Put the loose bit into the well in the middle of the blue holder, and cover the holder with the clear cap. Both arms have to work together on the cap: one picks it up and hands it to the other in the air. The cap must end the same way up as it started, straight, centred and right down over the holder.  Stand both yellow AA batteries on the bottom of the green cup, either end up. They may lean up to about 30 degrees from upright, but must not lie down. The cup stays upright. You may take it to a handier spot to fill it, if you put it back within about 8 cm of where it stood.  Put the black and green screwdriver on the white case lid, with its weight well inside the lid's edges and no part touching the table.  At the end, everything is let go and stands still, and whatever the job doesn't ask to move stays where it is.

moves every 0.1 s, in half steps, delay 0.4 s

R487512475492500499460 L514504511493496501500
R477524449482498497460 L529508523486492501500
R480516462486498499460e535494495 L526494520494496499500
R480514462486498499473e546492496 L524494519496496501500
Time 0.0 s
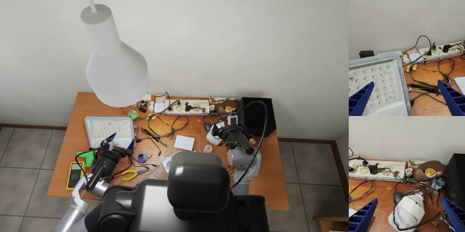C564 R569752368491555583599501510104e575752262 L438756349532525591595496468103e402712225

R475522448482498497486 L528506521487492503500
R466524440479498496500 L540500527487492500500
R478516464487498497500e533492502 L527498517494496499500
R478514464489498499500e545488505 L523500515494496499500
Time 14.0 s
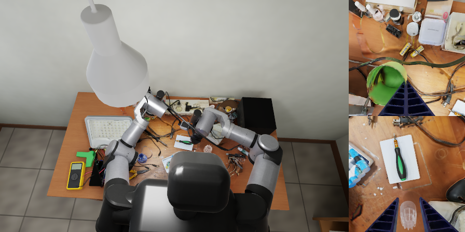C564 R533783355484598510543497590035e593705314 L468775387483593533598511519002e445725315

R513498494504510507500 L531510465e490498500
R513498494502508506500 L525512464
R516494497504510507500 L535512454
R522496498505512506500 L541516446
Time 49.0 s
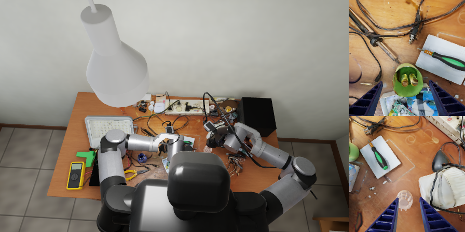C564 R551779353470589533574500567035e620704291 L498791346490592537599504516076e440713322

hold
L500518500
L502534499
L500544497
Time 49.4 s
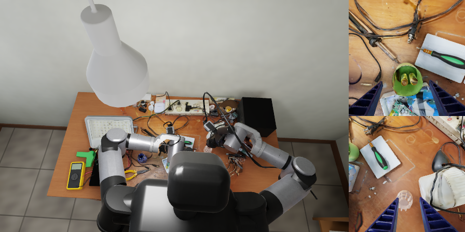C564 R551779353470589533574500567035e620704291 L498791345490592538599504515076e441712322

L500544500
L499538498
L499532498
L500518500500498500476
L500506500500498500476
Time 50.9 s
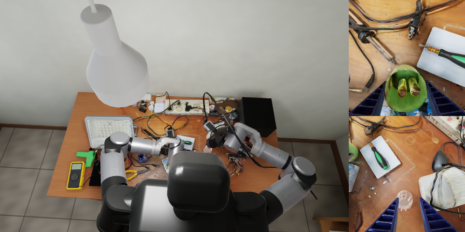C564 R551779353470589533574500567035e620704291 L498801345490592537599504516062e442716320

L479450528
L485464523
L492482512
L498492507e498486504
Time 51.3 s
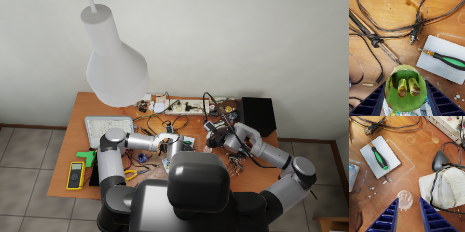C564 R551779353470589533574500567035e620704291 L496789347490592537599504516062e440710322

Le500490503
hold
hold
hold
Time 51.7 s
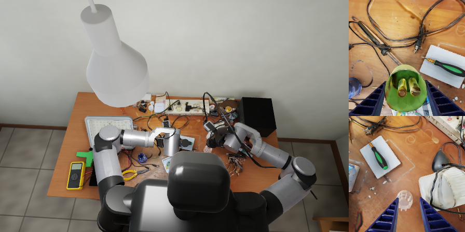C564 R551779353470589533574500567035e620704291 L493783350490592537599504516062e436706323

L490496513
L481492524
L469484544502496499490
L463480553502494499490
L471484544
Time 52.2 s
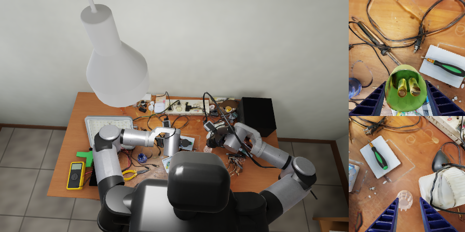C564 R551779353470589533574500567035e620704291 L493783351490592537599504516062e436704323

L473486543
L465484549500496500490
L460480556503492500490
L463482553
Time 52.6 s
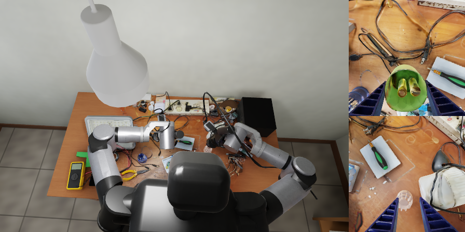C564 R551779353470589533574500567035e620704291 L487780359489592537598504518062e431701323

L459484557500496500490
L459486554500494500490
L459490554502494499490
L455494555502494499490
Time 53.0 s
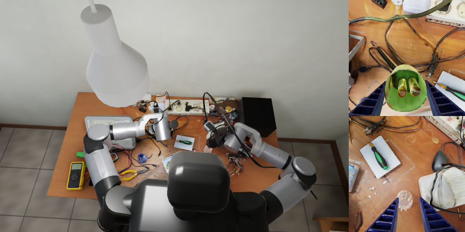C564 R551779353470589533574500567036e620704291 L480778368488592537598504520062e428698322

L456496551500494500490
L458500547500494500490
L455500552
L460502546502496499490
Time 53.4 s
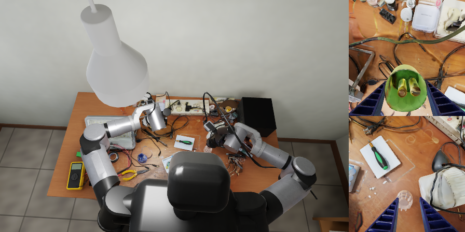C564 R551779353470589533574500567036e620704291 L471776379487592537597504523062e426696322

L455506547502494499490
L454510548499494498490
L459510541499494498490
L459510541500494500490e515518503
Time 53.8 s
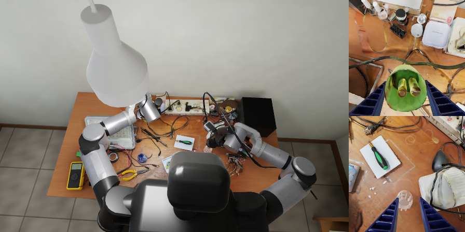C564 R551779353470589533574500567036e620704291 L462776389486592537597504525062e426696322

L455514547500494500490
L459516538500494500490
L460528530
L462542529502496499490
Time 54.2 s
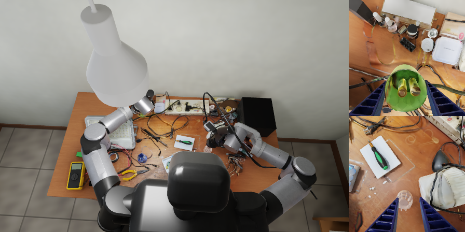C564 R551779353470589533574500567036e620704291 L453777398485592536596504528062e427697322

L467538517
L477544503
L484548500
L485550494
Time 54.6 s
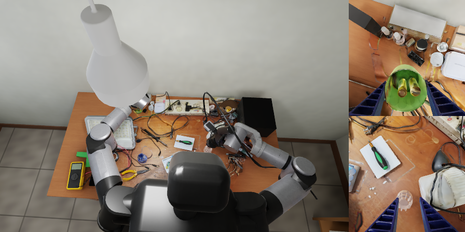C564 R551779353470589533574500567036e620704291 L445782405484592536595504530062e432700323

L486540496
L493534495
L496530495
L497524497
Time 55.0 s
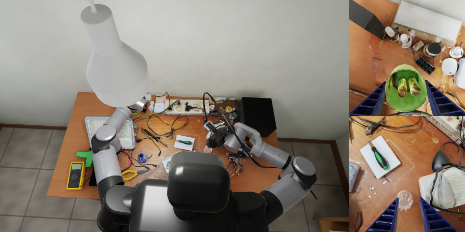C564 R551779353470589533574500567036e620704291 L440791407484592536595504532062e436705323

L497518497
L496516498
L500516500
L502516499
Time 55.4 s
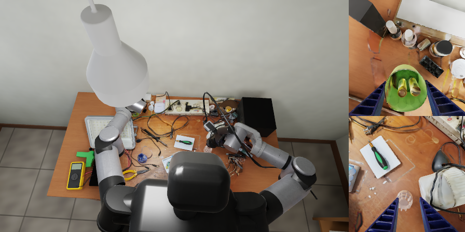C564 R551779353470589533574500567036e620704291 L439797406484592536595504532062e438708323

L502516499
L503512500
L503508500499500498514
L503502500499500498512
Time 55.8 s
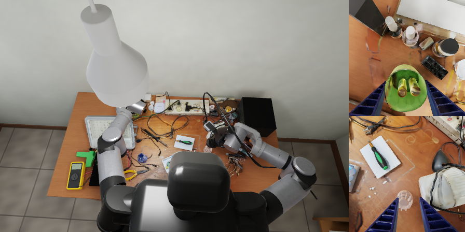C564 R551779353470589533574500567036e620704291 L438800406484592536595504532062e440710323

L503498500502500499508
L504498502
hold
hold
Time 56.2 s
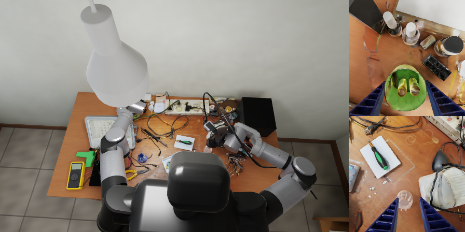C564 R551779353470589533574500567036e620704291 L438803406484592535595504532068e443711323

hold
hold
hold
hold
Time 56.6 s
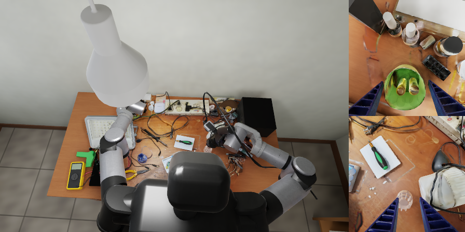C564 R551779353470589533574500567036e620704291 L438802406484592536595504532073e442711323

hold
R509512485508502506531 L500474500
R517526470516504513531 L502448499
R520534458514504514519 L523440499501494502500
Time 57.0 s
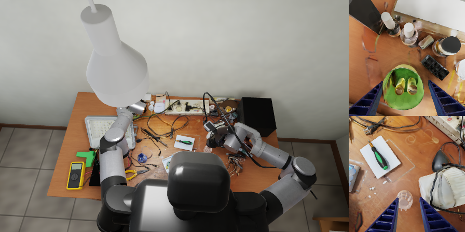C564 R551779353470589533574500567036e620704290 L438802406485592536595504532073e442710323

R512528461513502513500 L549446496501488502500
R513522469512502511500 L556452499501490502500
R511520473509502511500 L549464481503484503460
R511520476508502509500 L552478463504480505460
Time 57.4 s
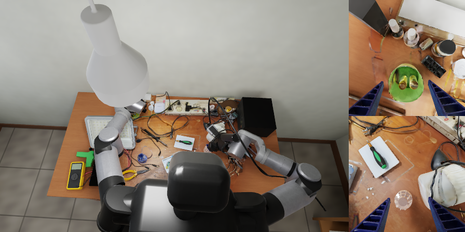C564 R554782350465585540575499566064e624704283 L438796405483592536594504534073e437707323

R509520477509502508500 L557486453501482504460
R509520480508502506500 L550490447503482503473
R508518481506502508500 L544496441503482503485
R509516485506502508500 L541504436501482504495
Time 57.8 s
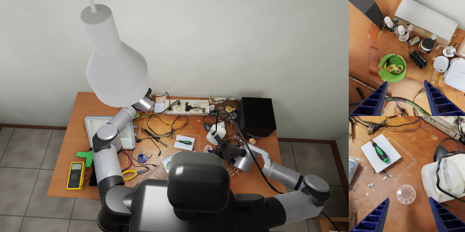C564 R556786345459578548576500565066e629704272 L448787403478591535589504546050e436703324

R510512490 L524504463500490503500
R506510492504502502500 L527504460501492502500e503520495
R505510493507502505500 L528502446503482503500e506522495
R506516488505502506500 L547506434501482502500
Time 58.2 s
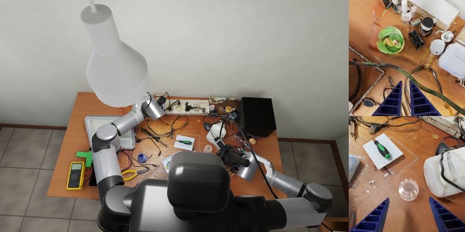C564 R557790341456572553577500564066e630706265 L457786391470590532580505560013e436704324

R506512492 L529502463501490502500
R503510495503500503500 L524504460501490502500
R503508497504500505500 L528504446503482503500
R505514493505502503500 L544506433500484503500
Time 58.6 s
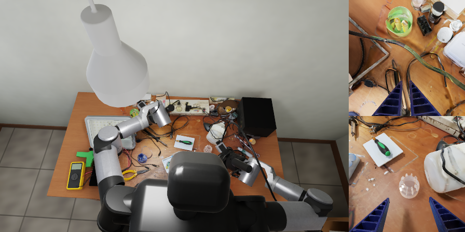C564 R558792339454569556577500564066e630707260 L463786382465589530573506568013e437707323

R503508497 L525504461501490502500
R502508496 L524502463501490502500e519490508
R502508499503500503500 L528502446503482503500e529488510
R502512496 L535500445503484503500
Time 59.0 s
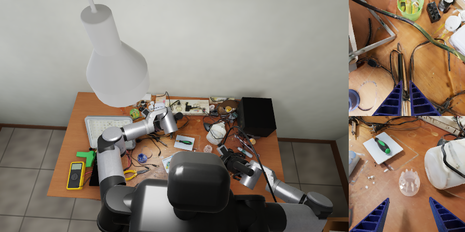C564 R559794338452566558577500564066e630709257 L469787372461588527564506576013e440709323

R505514496503502503500 L534506444501482504500
R502512496504502505500 L533508439501478504500
R503508497 L525508454500486503500e531490506
R503508497503500500500 L516512459503484503500e526484507
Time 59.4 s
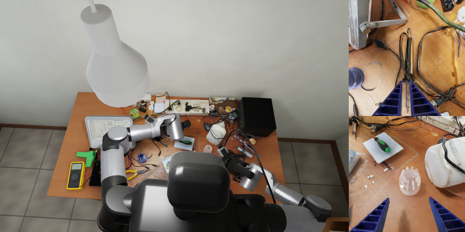C564 R560795337452564559577500563066e629711255 L475787362457587524555505583013e445709324

R502508499504500502500 L514512460507478505500
R502510496 L514522450501476504500
R503508497503500503500 L506526457501472504500
R502504499 L499528464503474503500e523500499
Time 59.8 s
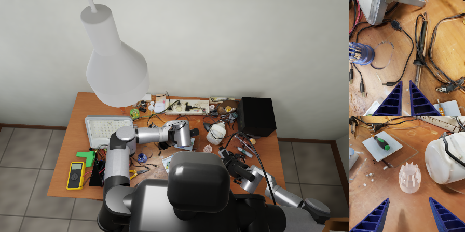C564 R560797337451562561578500563066e628712252 L480789351452586518543505590013e452711324

R503504500 L499528467503476503500e521492504
L493522482504480505500
L495522481503484503500
L493520482501484502500
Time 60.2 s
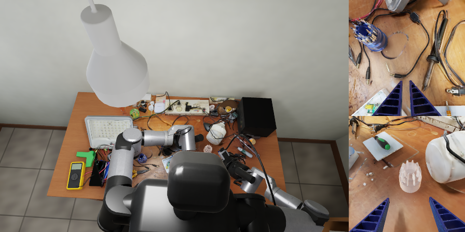C564 R560799336450560562578501563066e627714251 L482793342447584511525503597013e457713323

L495520484500486503500e514488504
L493518488501488502500e516480507
L493512498505492503500
L495506497
